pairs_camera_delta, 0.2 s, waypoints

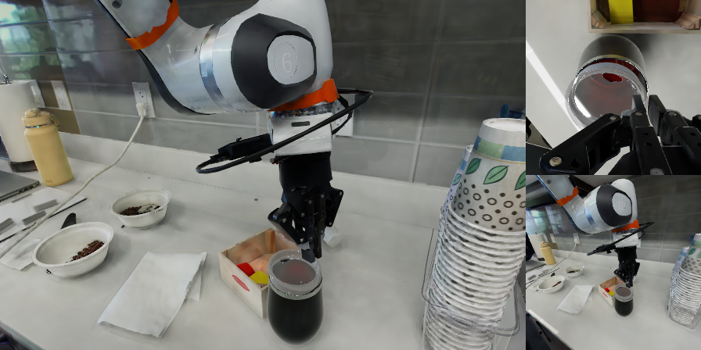R 73 114 465, 11 95 30, 78 -27 56, 8. Camera 441, -4 -91 -41

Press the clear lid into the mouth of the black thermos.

position x=+3 y=+3 z=+5 rotation rx=-4.0 ry=+2.6 rz=-3.3 grip=-7
